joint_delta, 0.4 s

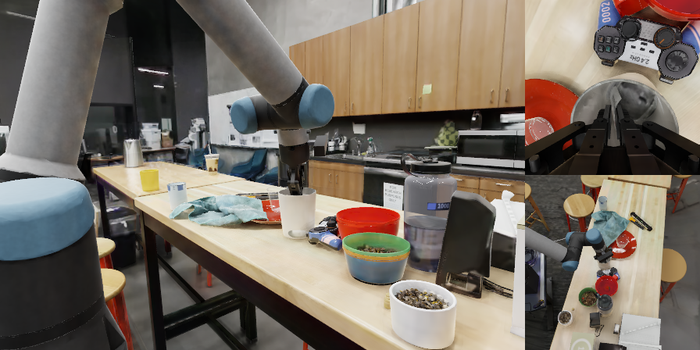R joints -193 -72 113 -142 -82 55, 591 35 98, 21 9 -97, -90 -38 -22, 7. Camera -105 -403 291, 77 61 -15, 62 -79 -5

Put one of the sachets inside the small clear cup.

R498485497518500498493
